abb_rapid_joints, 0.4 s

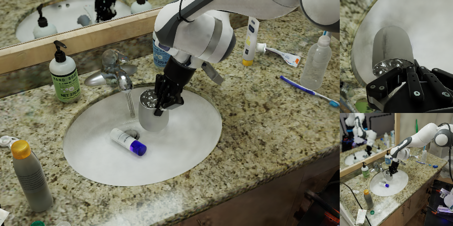R joints -14 31 4 -112 43 140 -112, 630 -40 -11, 17 44 -88, -91 42 4, 7. Camera 82 532 771, 47 -53 -71, -75 -66 0
MoveAbsJ [-14.4,31.2,3.9,-112.0,43.2,140.1,-111.7], vmax, fine, tool0;
g_MoveTo 7.2;

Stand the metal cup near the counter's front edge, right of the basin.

MoveAbsJ [-15.3,28.2,4.0,-114.9,43.5,138.5,-113.0], vmax, fine, tool0;
g_MoveTo 0.0;
